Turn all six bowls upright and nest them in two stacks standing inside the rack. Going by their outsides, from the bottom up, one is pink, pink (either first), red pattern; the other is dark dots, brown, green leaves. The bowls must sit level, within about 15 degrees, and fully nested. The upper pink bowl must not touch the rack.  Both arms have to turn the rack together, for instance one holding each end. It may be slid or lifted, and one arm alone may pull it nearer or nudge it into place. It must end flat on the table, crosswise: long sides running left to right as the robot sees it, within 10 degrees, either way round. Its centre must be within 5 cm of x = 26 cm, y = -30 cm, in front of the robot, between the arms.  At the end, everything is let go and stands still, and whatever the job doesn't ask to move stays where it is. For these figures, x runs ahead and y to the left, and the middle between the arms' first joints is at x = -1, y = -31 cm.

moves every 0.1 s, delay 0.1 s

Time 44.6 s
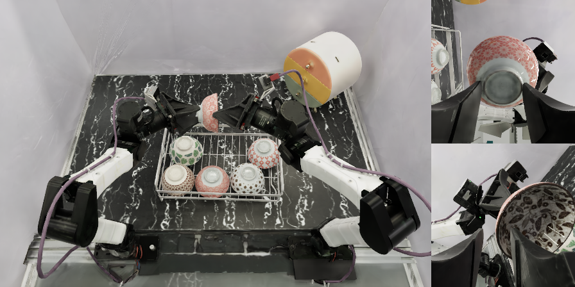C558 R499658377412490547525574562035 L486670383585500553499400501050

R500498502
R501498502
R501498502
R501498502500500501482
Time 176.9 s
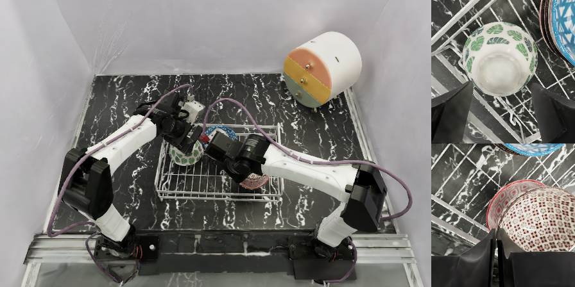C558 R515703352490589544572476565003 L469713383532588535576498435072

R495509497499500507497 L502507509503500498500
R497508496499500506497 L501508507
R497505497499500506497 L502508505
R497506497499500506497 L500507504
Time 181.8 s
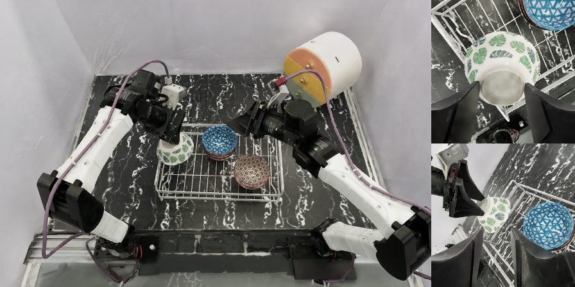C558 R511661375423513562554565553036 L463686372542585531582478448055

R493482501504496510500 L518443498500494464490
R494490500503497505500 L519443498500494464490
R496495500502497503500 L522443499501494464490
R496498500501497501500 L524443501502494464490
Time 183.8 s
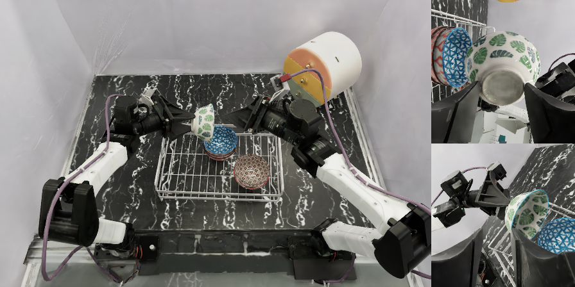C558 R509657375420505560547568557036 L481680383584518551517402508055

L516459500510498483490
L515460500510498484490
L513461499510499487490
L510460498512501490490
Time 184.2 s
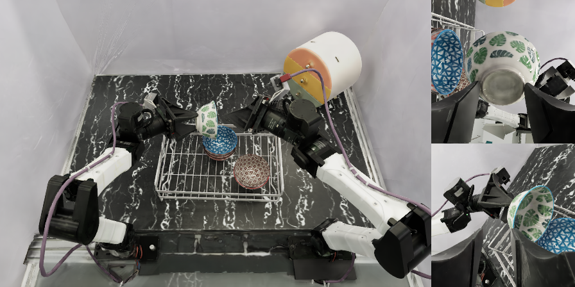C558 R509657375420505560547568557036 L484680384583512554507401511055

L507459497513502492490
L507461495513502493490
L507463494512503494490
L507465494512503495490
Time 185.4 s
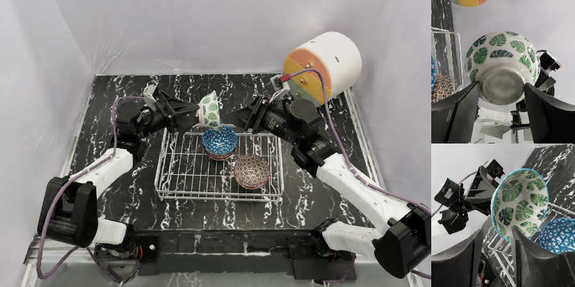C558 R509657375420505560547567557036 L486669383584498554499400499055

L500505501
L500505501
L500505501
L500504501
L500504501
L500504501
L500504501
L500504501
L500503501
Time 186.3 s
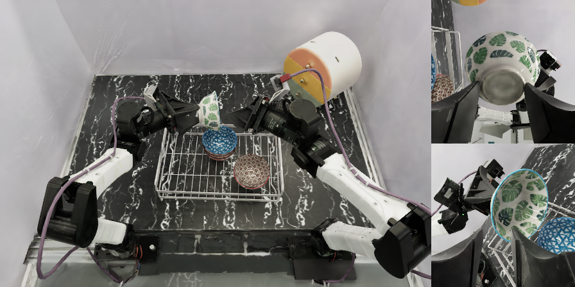C558 R509657375420505560547567557036 L486670383584499554499400499055

L500503501
L500502501
L500502501
L500502501
R497497503500499501500 L500502501
R494496505500497501500
R488496508500494501500
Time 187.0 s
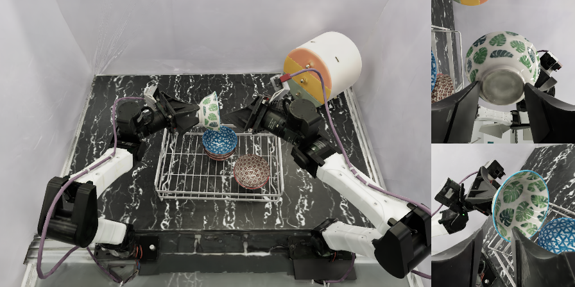C558 R509656375420504560546567557036 L486670383584499554499400500055

R484500510499493500500
R485503508499493500500
R485503505500494501500
R487501503501496502500
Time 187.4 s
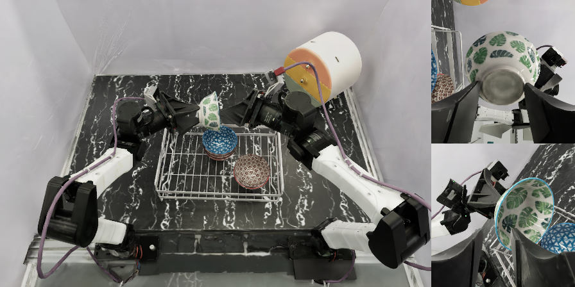C558 R505656377417506556544568559036 L486670383584500554499400500055

R487499503502497502500
R486499503501497502500
R489498502501497502500
R487499501501498502500
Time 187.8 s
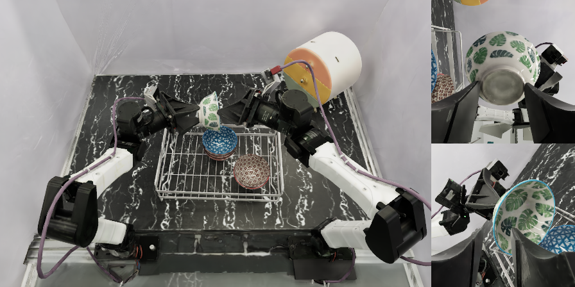C558 R503657379416506554543568559036 L486670383584500554499400500055

R486500500
R487500500
R489500501
R493499502
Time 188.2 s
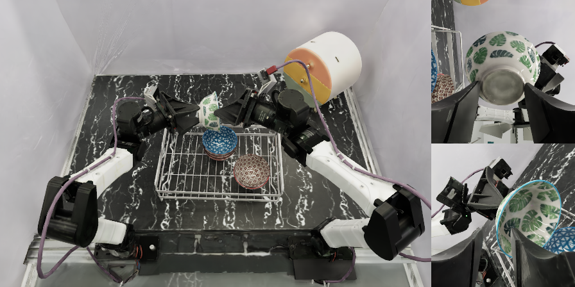C558 R501657378415506552542568560036 L486670383584500554499400500055

R494498502
R494498502
R494498502501500502481
R495499502501500501481
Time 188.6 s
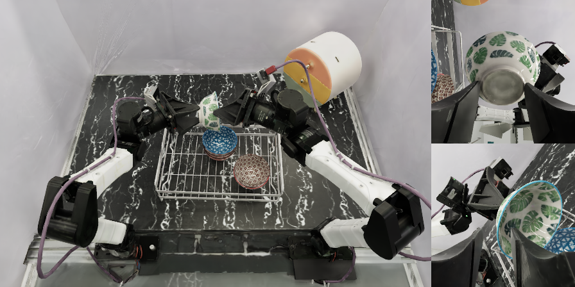C558 R500657378415505552541568561032 L486670383584500554499400500055

R497500502500500501486
hold
hold
hold
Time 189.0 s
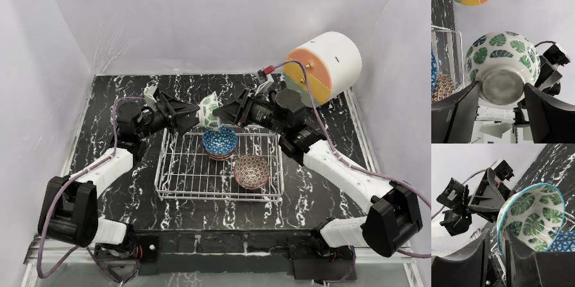C558 R500657379415504552541567562017 L486670383584500554499400500055

hold
R500500500499500500491
R500501500499500500491
R500501500500500500494
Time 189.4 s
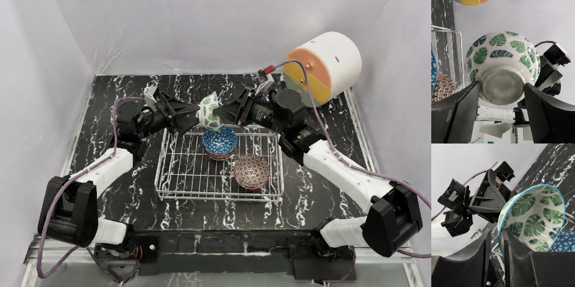C558 R500656379415503552540568561008 L486670383584499554499400500055

hold
hold
hold
R500501499500500500492
R500501499500500500492
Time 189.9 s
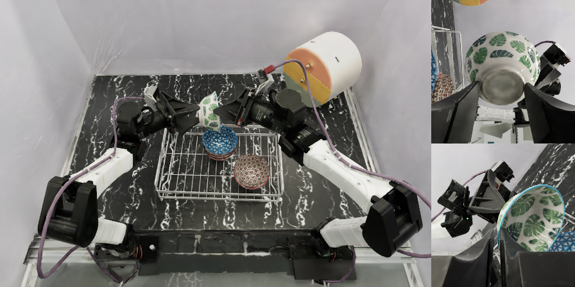C558 R500656379415504553541568561004 L486670383584499554499400499055

hold
R500501498
R500501498
R500501498
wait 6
L500501500499500500518
L500501500499500500518
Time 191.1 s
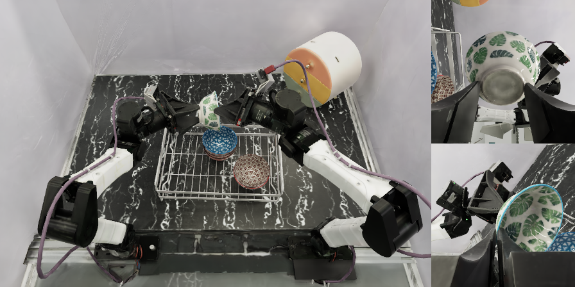C558 R500657379415503553541568561003 L486670383584499554499400499055

L500501500499500500516
R500496500
R500493501
R500493501
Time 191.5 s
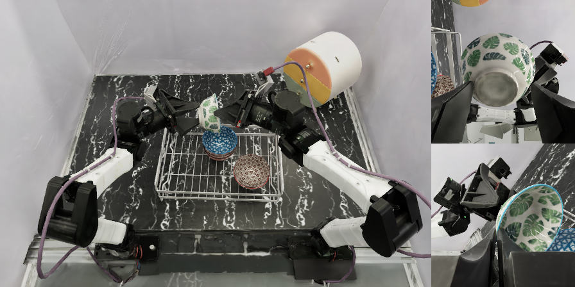C558 R500658379415505552541568560003 L486670383584499554499400499071

R500493501
R500494501
R500494501
R500494500 L492501500
R500494500 L484501500
R501495498501500496497 L471501499
R503497495501500492497 L461501498
R506500490502501484497 L456501495
R508506486503501478497 L457499492
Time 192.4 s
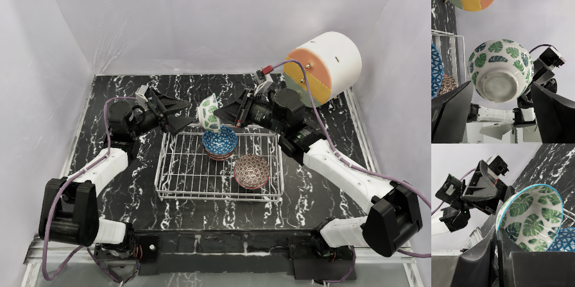C558 R499657378415508552543567561003 L478670385583499556499400500071

R512512483503502473497 L459500490500504500500
R515515483503503470497 L460501489499505500500
R517520484503504468497 L461501489499505500500
R519525484502505466497 L461501489499505500500
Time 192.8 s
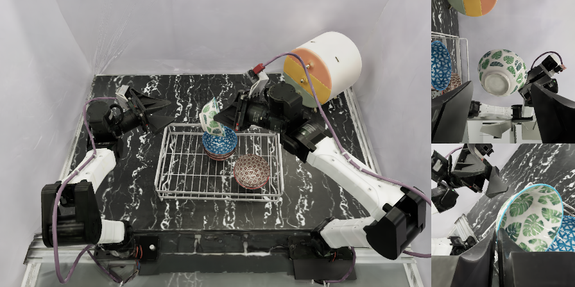C558 R500657372418526551556553564003 L462670385582499557499400499071

R520529484502505465497 L461501490499505500500
R522531486501505465497 L460501492500505500500
R522533488501505464497 L472500494500505500500
R522536490501506464497 L485497495501505501500
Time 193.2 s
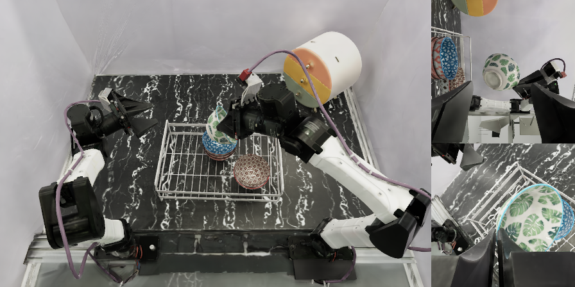C558 R502659366428544553568534565003 L450671384582499557497400502071

R522540490501506463497 L497493495503505501500
R524541490501506462497 L499492497503504502500
R526540491502506462497 L499494498503503501500
R527537492502506462497 L499494499503502501500
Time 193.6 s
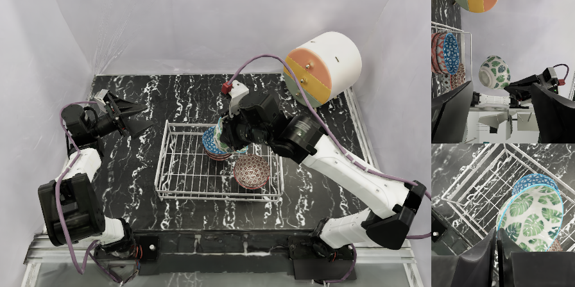C558 R503666360443562554575513565003 L449671383584499555497400502071

R529538492503506462497 L499495500503501501500
R530538492503506462497 L499497501
R532539492504506461497 L499498501
R533539493504506461497
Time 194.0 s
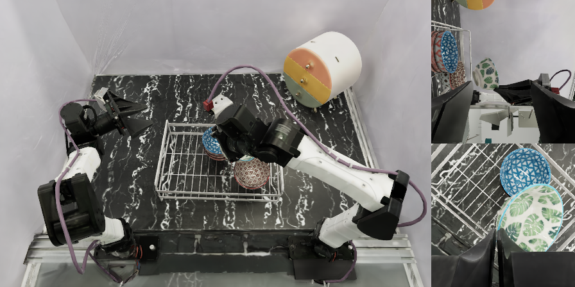C558 R504672356460573555576493564003 L449670382585498553498400501071

R531529498504506469498
R531526500504506472497
R530522501504506474497
R528521501505506475498
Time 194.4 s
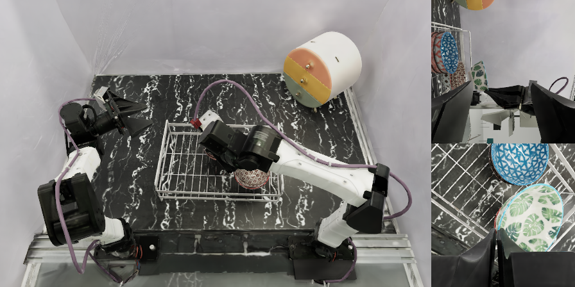C558 R507680353478579557573474564003 L449669382585498553498400500071

R526522500504505476498
R525520501504505478498
R526516503504505481498
R526515503504505481498
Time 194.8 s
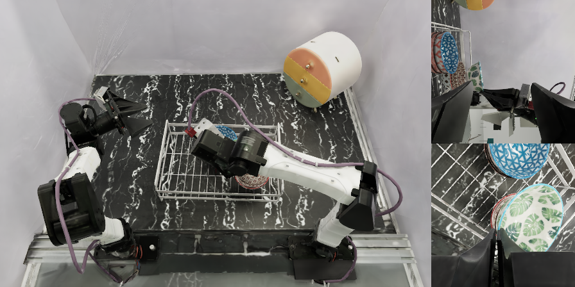C558 R507685352487581558570467563003 L449669382585498553498400499071

R526516503504505482498
R526518503503505481498
R526517503503504482498
R527515503503504482498
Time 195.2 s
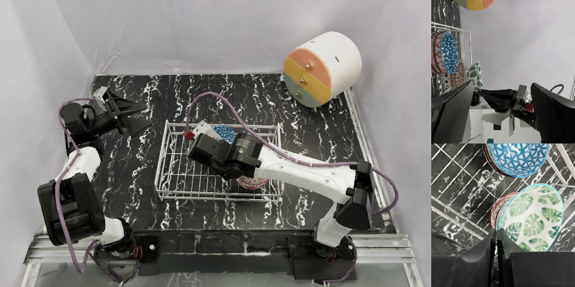C558 R507686352489580558570464562003 L449669382585498553498400499071

R527513503503504483498
R528512503503504484498
R528512503502504484498
R528512503502503484498
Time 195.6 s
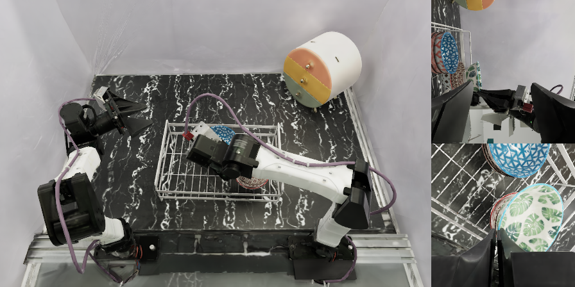C558 R507687352491580559570463562003 L449669382585498553498400499071

R526511502502503485498
R521507502502502488498
R515502502502502492498
R509499501501501496498
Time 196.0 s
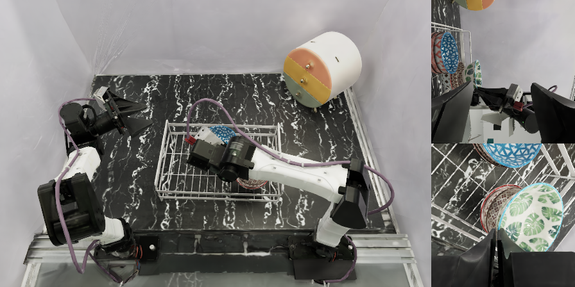C558 R512690352500580560566455560003 L449669382585498553498400499071

R505498501
R502499500
hold
hold
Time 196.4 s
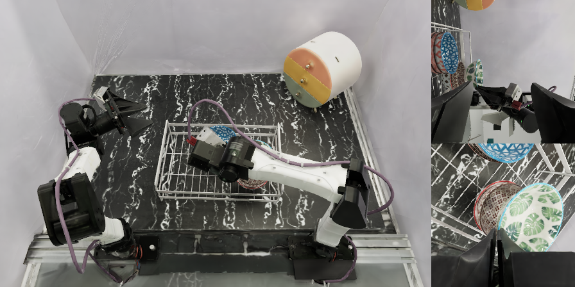C558 R514690352503580560565452559003 L449669382585498553498400499071

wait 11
R499506499
R500512498501500501498
R500520497
R500520498
R497515499502500504498
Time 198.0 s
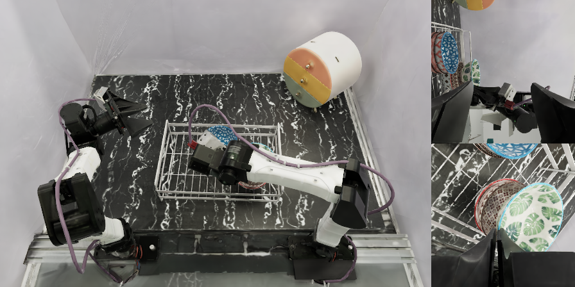C558 R515696352506580559563451560003 L449670382585498553498400500071

R495508500503500505498
R495505500503500505498
R495504499503500505498
R496505499502500504498
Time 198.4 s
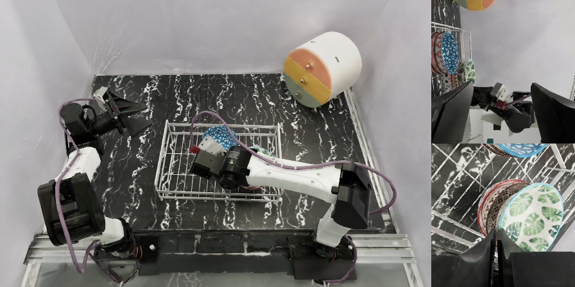C558 R515700352505580560564452559003 L449670382585498553498400500071

R496503499502500503498
R496503500502500503498
R496503500502500503498
R498504499502500503498
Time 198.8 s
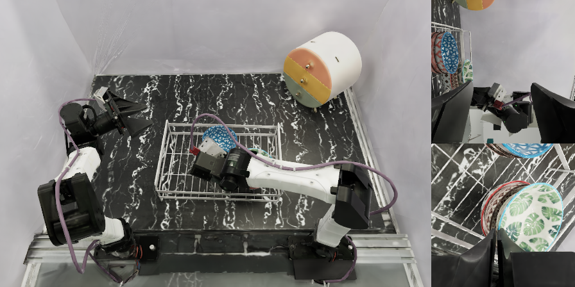C558 R515702352504580560565452559003 L449670382585498553498400500071

R498501499502500502498
R498499499502500502498
R498497499
R498497500
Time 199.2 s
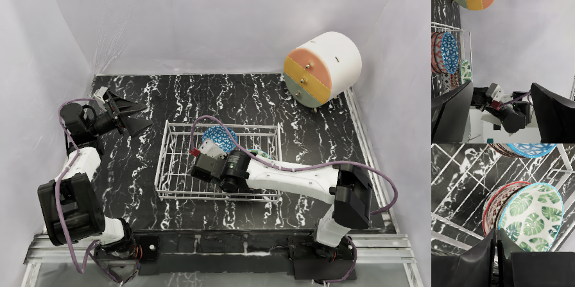C558 R515703351504580560565452559003 L449670382585498553498400500071

R498497500
R498497499
R498497500
R499497500
R500497501
R501498501
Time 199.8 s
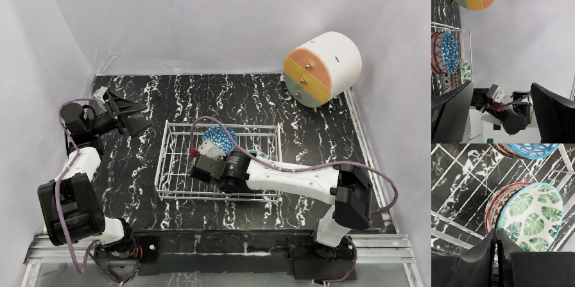C558 R514703351503580561565453559003 L449670382585498553498400500071

R501499501
hold
hold
R501500500500500500524
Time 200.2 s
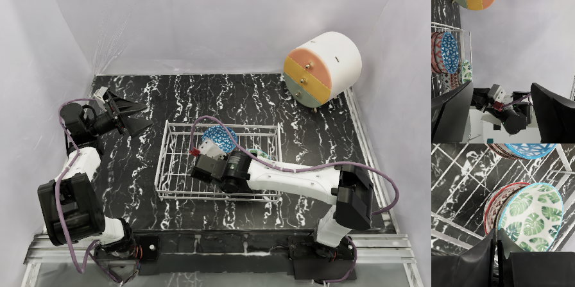C558 R514702351503579561566452559003 L449670382585498553498400500071

R500501500500500500524
R500501500500500500520
R499503498
R499505497
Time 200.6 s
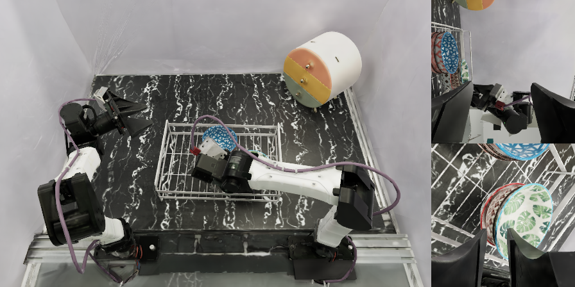C558 R515701352503577563566451557026 L449670382585498553498400500071

R499505497
R498505497
R498504498
R498504498
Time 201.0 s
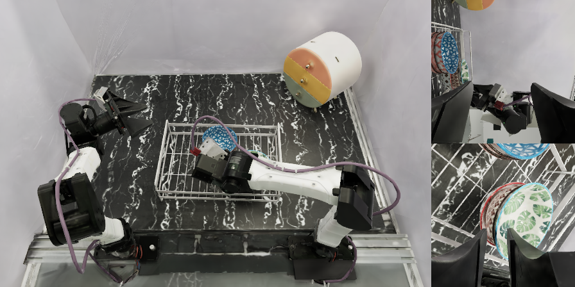C558 R515701352503577563566451557026 L449670382585498553498400500071

R495496496
R493488493
R491476490
R489465489
R506468490496499505500
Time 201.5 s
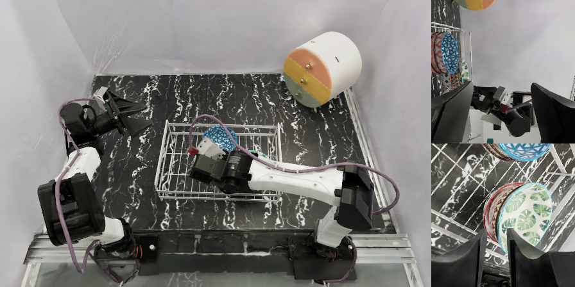C558 R511695350500577563566453558026 L449670382585498553498400500071

R524476492495497509500
R542485493493496513500
R546482496494494519500
R540481500495493523500
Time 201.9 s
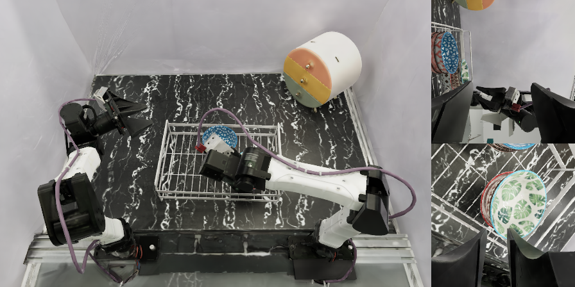C558 R521690347490580560570463561026 L449670382585498553498400500071

R533486500495491523500
R526491500495489520500
R520494500495488517500
R513495499496488515500
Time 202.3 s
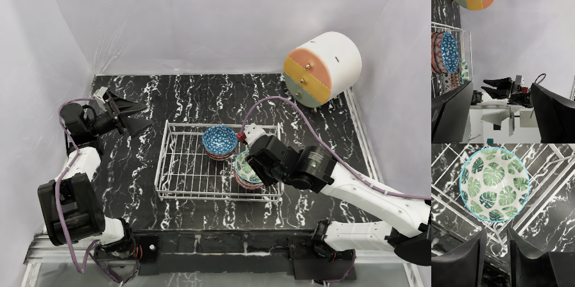C558 R536686348472578556575481563026 L449670382585498553498400500071

R503497499497489511500
R500497498498489509500
R499496500498490508500
R501496501499492508500
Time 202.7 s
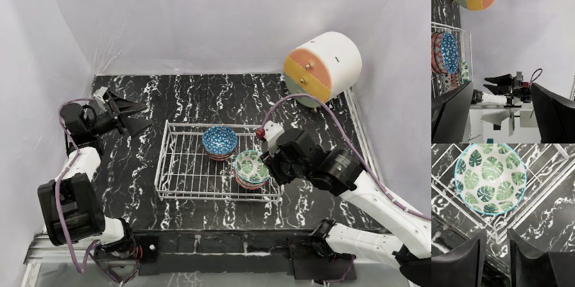C558 R540686347462576552573491568026 L449670382585498553498400500071

R502495502499493508500
R501495500500493508500
R500495501500493507500
R501496501500493507500
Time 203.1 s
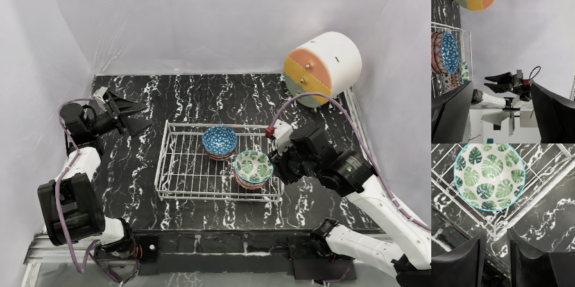C558 R543685347457575551573495568026 L449670382585498553498400500071

R500495501500493507500
R497496501500494505500
R494497500501494504500
R493498500501494502500
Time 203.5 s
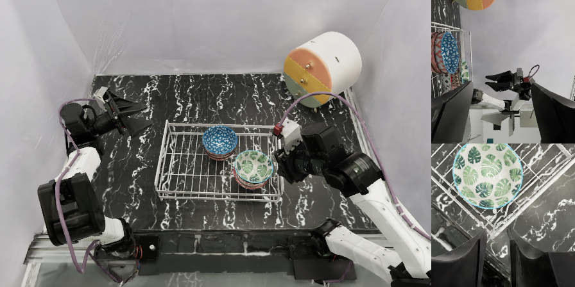C558 R545684348453573550572499569026 L449670382585498553498400500071

R494498501501496502500
R495497502501496502500
R495497502501497502500
R496497503
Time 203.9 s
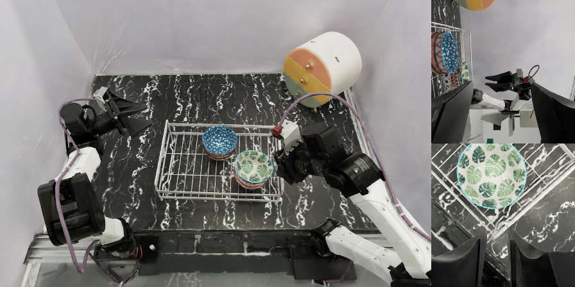C558 R544684347451573548570500572026 L449670382585498553498400500071

R498498503
R499499503
R500499502
hold
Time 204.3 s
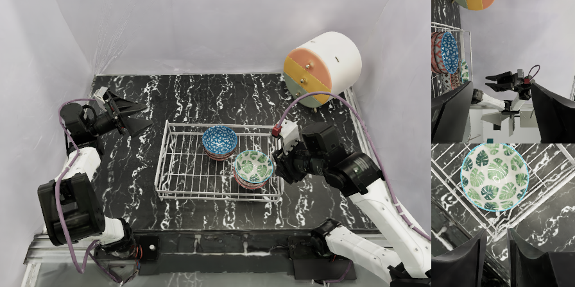C558 R543684347449572548568500573026 L449670382585498553498400500071

hold
hold
hold
hold
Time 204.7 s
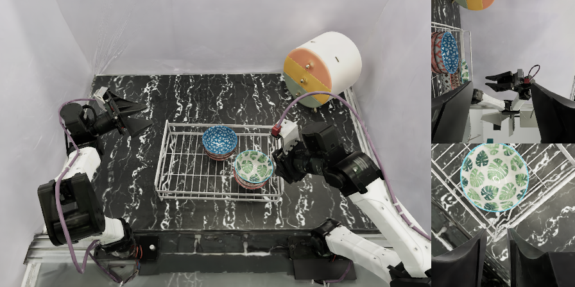C558 R543684348449572547568500573026 L449670382585498553498400500071

hold
hold
hold
hold
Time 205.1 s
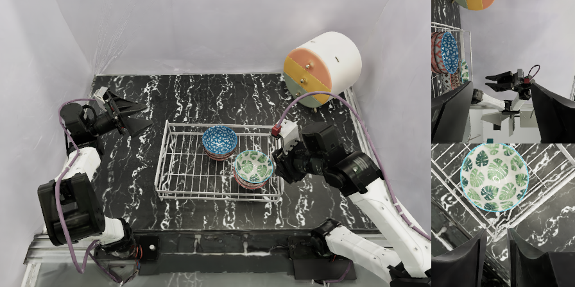C558 R543684348449572547568500573026 L449670382585498553498400500071

hold
hold
hold
hold
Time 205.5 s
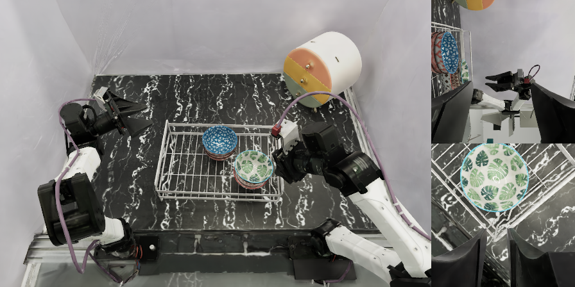C558 R543684348449572547568500573026 L449670382585498553498400500071

done
